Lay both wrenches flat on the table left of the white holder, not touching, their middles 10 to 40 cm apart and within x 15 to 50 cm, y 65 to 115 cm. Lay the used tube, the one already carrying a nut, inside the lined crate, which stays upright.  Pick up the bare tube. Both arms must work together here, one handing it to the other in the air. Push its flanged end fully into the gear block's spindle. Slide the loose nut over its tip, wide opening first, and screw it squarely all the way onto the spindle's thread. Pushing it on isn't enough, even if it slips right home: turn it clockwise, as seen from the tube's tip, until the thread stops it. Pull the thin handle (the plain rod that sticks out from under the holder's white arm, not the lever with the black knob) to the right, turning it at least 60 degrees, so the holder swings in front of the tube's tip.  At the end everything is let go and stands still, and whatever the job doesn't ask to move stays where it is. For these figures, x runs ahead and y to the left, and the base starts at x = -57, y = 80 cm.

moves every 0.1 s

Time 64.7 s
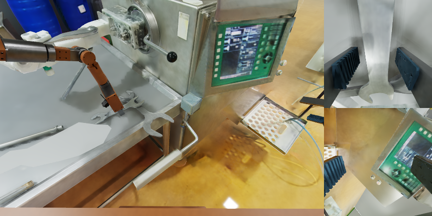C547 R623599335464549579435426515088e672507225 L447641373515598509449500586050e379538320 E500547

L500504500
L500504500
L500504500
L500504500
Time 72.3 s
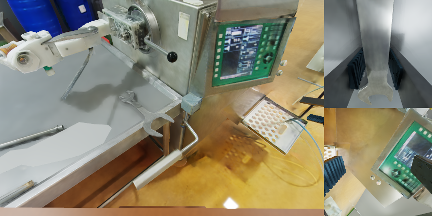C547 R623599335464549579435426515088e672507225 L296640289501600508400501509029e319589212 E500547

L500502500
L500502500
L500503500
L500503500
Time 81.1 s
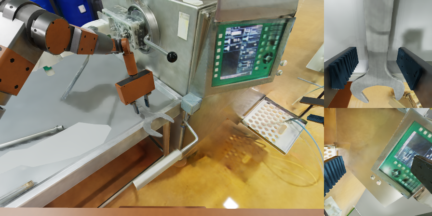C547 R623599335464549579435426515088e672507225 L475636369511599487575500566054e450525312 E500547

L500505499
L500504500
L500503500
L500503500
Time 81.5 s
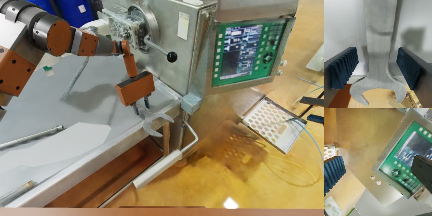C547 R623599335464549579435426515088e672507225 L475637369511598487575500566054e450526312 E500547

L500504500e494500503
L500504500e494500503
L501504499
L500504499
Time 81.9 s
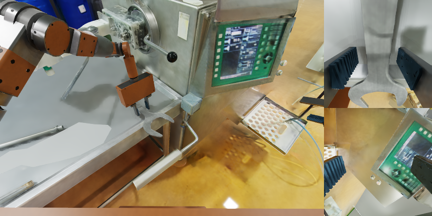C547 R623599335464549579435426515088e672507225 L475639369511599487575500566054e448526313 E500547

L500504500
L500504500
L500503500
L500503500
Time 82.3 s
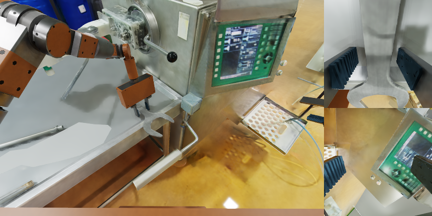C547 R623599335464549579435426515088e672507225 L475640368511598487575500566054e448527313 E500547

L500504500
L500504499
L500504499
L500504500
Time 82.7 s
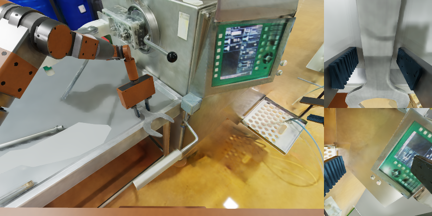C547 R623599335464549579435426515088e672507225 L475641369512598487575500566054e448528314 E500547

L500504500
L500504500
L500500500
L500500500
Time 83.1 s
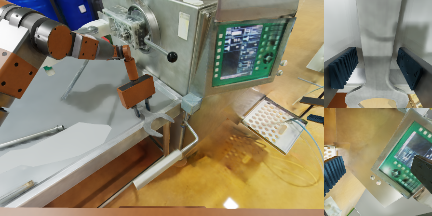C547 R623599335464549579435426515088e672507225 L476641369512598487574500567054e448528314 E500547

L500500500
L500499499500500500495
L500499499
hold
L500498500
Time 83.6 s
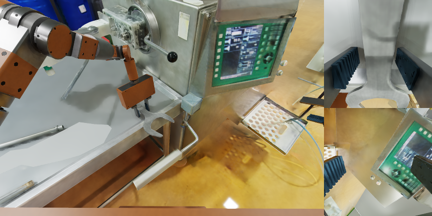C547 R623599335464549579435426515088e672507225 L475641369512598487574500567050e448528314 E500547

L500495500
L500497500500500500460
L500499500500500500460
L500500500500500500460
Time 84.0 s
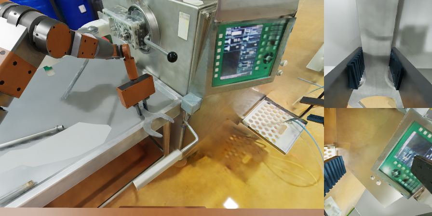C547 R623599335464549579435426515088e672507225 L475640369512598487575500567030e448528314 E500547

L500500500500500500470
L500500499500500500470
L500500499500500500470
L498479494500503500490
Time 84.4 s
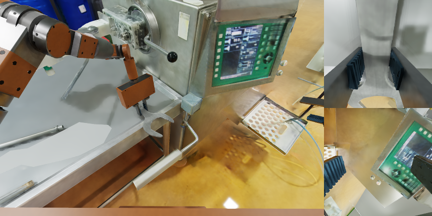C547 R623599335464549579435426515088e672507225 L475640369512598487574500567030e448527313 E500547

L496457488500506500490
L495450480501510500490
L493452472501513500490
L492453468500514500490
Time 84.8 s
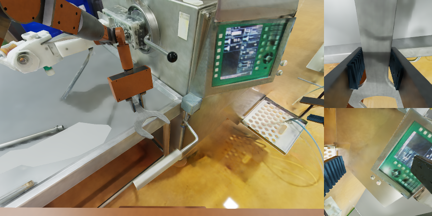C547 R623599335464549579435426515088e672507225 L472621357508598484585501553030e447508304 E500547

L491453469501514500490
L491453469501514499490e478454473
L492453469501514499490e472457475
L492453468500514499490
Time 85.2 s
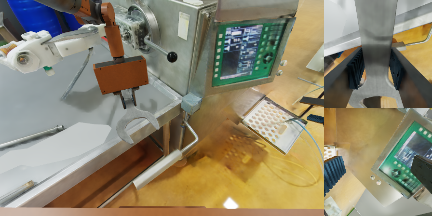C547 R623599335464549579435426515088e672507225 L468604345506598483593501536030e440492294 E500547

L492453468500514500490
L491454468501514500490e470467472
L492454468501515499490e462470474
L497472482501508498490
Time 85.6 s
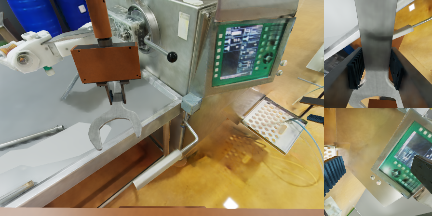C547 R623599335463549579435426515088e672507225 L464584330502598482599500514030e429478283 E500547

L500492496
hold
hold
hold
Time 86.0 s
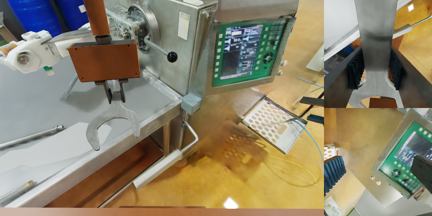C547 R623599335464549579435426515088e672507225 L464584330502599483599500514030e427477281 E500547

hold
L496498500e497499500
L483492499500499501490e486495497
L466484497500498501490e470490493
L451478495501496501490e454486488
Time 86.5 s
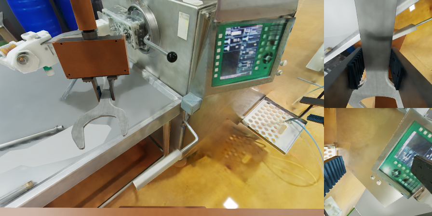C547 R623599335464549579435426515088e672507225 L457580329501598483599501514030e421475280 E500547

L439475491501495501490e441486482
L431474485501496501490e430488477
L426478480501496500490e422493472
L425483475502497500490e417501468
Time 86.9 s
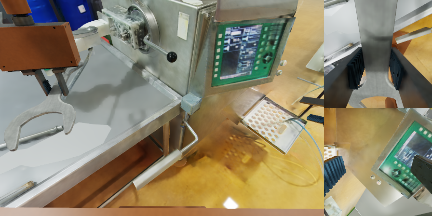C547 R623599335464549579435426515088e672507225 L423570322499599484598504521030e389471269 E500547

L427490472e415510465
L432498471503500499490e416520464
L438505473504500498490e420529464
L446510476504501498490e426536467
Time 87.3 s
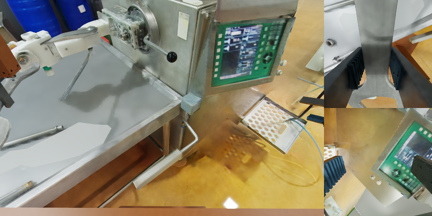C547 R623599335463549579435426515088e672507225 L394570310499599489598504521030e355479255 E500547

L455515480505502499490e435542471
L465517485506503498490e445543475
L473517490506503498490e455542479
L480516494506502499490e465537485
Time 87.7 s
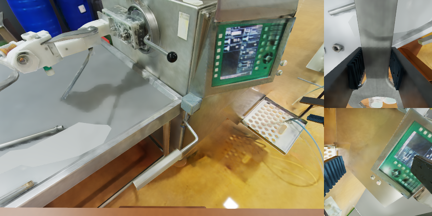C547 R623599335464549579435426515088e672507225 L380577305499600496598501518030e335495246 E500547

L488512496505502499490e476529490
L494507498e486517494
L498502499e495507498
hold
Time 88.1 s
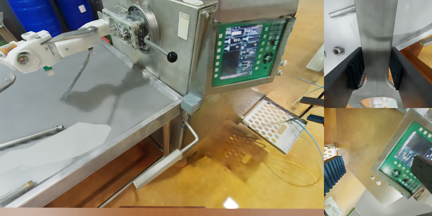C547 R623599335464549579435426515088e672507225 L377580304500600500599500516030e328503244 E500547

hold
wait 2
L501501502499498499490e500500502
L500505506497494496490e500501506
L499510512494487493490e500503511
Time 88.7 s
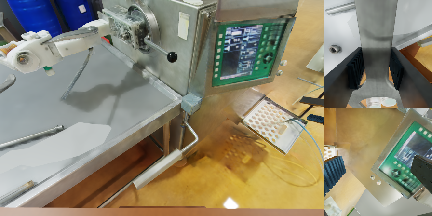C547 R623599335464549579435426515088e672507225 L377581305503600498598498520030e328503245 E500547

L497515518491481490490e500505517
L492521525489475488490e500507522
L484527531488470488490e500510525
L474534536488466489490e500513528
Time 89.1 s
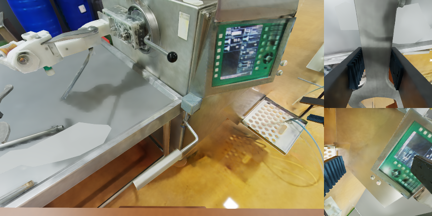C547 R623599335464549579435426515088e672507225 L373590318525596487579487560030e328507255 E500547

L462542538488463491490e500515530
L448549538488460495490e500518531
L436554534489459499490e500522531
L424557527491460502490e500524529
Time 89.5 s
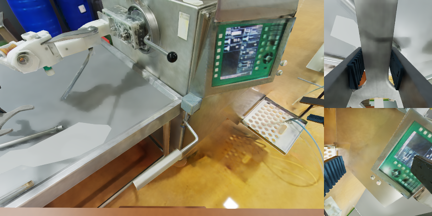C547 R623599335464549579435426515088e672507225 L349611334538592493530495595030e328514267 E500547

L415556518492462505490e500525527
L409551510493465509490e500526525
L409544502495469512490e500525521
L413536496497474513490e500524517
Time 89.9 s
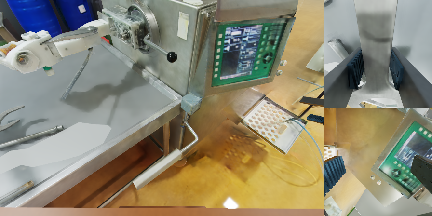C547 R623599335463549579435426515088e672507225 L316629339528596501485503599030e328523276 E500547

L423527492498479512490e500522514
L436518491498484511490e500519511
L453511492498489509490e500514508
L473506496499494505490e500509504
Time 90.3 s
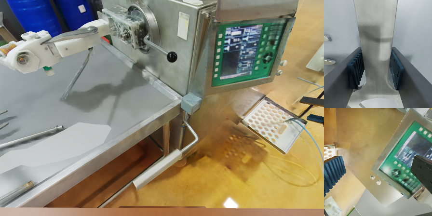C547 R623599335463549579435426515088e672507225 L288637336511599504460501592030e328531280 E500547

L490503498500497502490e500503502
hold
hold
hold
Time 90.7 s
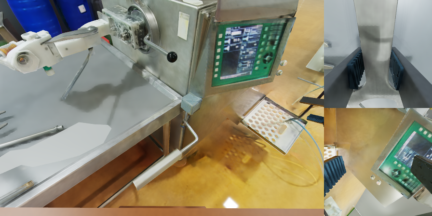C547 R623599335463549579435426515088e672507225 L286637336510599504458500591030e328532281 E500547

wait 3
L500501500
L501503500
L501504500
L500504500
L500504500
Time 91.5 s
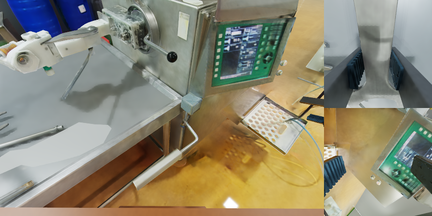C547 R623599335463549579435426515088e672507225 L286639336510599504458500591030e328532281 E500547

L500504500
L500504500
L499504499
L500504499
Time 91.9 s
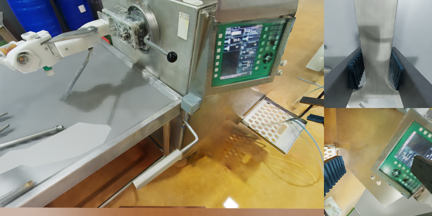C547 R623599335463549579435426515088e672507225 L286640336510599504458500591030e328533281 E500547

L500503500
L500503501
L500504500
L500503499
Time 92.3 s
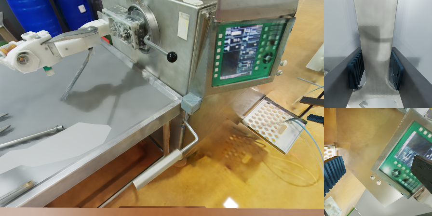C547 R623599335463549579435426515088e672507225 L286641336510599505458500591030e328534281 E500547

L500503500
L500504500
L500503500
L500500500
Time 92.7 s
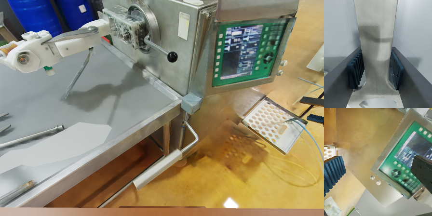C547 R623599335463549579435426515088e672507225 L286642336510599505458500591030e328534282 E500547

hold
hold
hold
L500500500500500500525
L500500500500500500525
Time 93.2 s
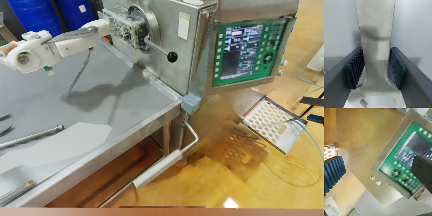C547 R623599335463549579435426515088e672507225 L286642336510599505458500591033e328534282 E500547

L500501500500500500520
L500501500500500500508
hold
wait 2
L503481496
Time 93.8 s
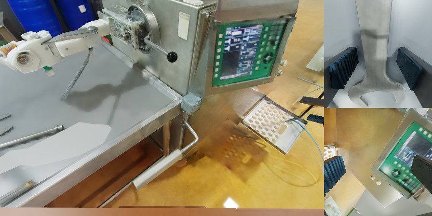C547 R623599335464549579435426515088e672507225 L287641336510599505458500591054e328532281 E500547

L506461493
L513455489
L518458482
L521459479
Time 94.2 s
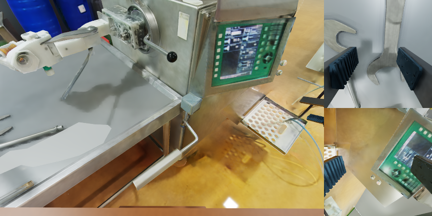C547 R623599335463549579435426515088e672507225 L293624329510599504458500591054e330515272 E500547

L520459479
L520459478
L520459477
L511476487
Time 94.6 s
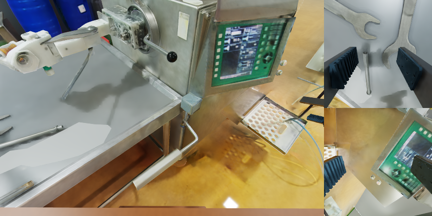C547 R623599335463549579435426515088e672507225 L300609320510599505458500591054e335499262 E500547

L503492498
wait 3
B500505505
B499510511
B499515516
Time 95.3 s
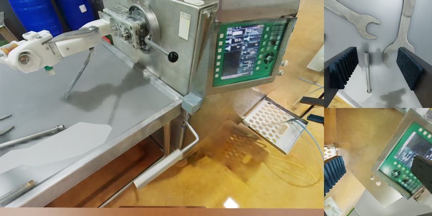C547 R622599336463549579435426515088e672507226 L300607319510599506458499591054e335497260 E500547

B498518518
B498519520
B498519520
B498519520
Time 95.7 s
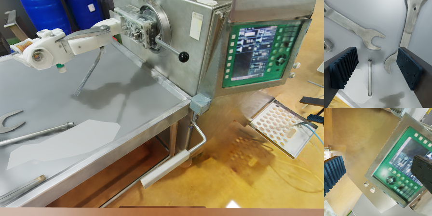C547 R623600343463549579435426515088e673508234 L301609325510599506458499591054e336499266 E500547

B499519520
B499519520
B499519520
B498519520
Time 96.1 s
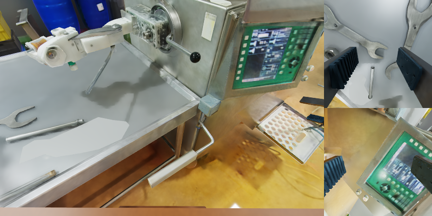C546 R629597343462549579434426514088e680505235 L307606321510599506456499590054e343495262 E500547

B498518519
B498518520
B498518520
B498519520
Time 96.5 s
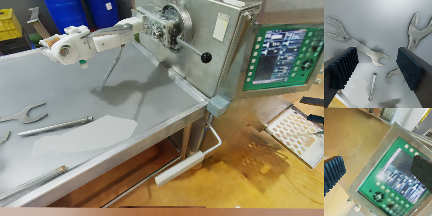C547 R625599343463549579435426515088e674507233 L303607326510599506458499591054e338497267 E500547

B498519520
B499519520
B499519520
B499519520
